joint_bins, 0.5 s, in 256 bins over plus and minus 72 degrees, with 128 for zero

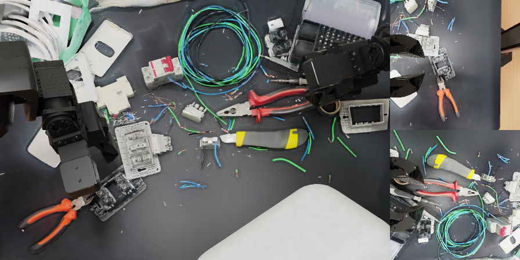R joints -73 -77 93 -128 -23 38 39, 379 -234 87, 18 33 -93, 98 -3 18, 42. L joints -103 46 -121 -97 0 -42 -69, 347 186 132, -25 0 -97, 0 100 0, 28. Camera 161 61 1077, 19 -6 -98, -31 -95 0

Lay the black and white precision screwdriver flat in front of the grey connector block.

143 135 107 122 99 176 94 102 128 128 128 128 128 128 128 80
